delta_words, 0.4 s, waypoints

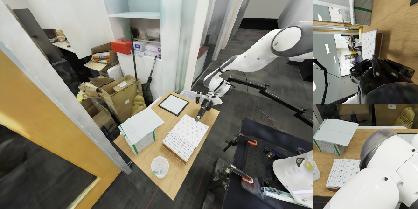R 252 629 466, -63 33 -70, 22 94 25, 3. Camera 753, -4 70 71, 100 5 0

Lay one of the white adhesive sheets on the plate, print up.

R left 12 up 110 away 26 tipaway 1 cw 10 tipright 3 close 3
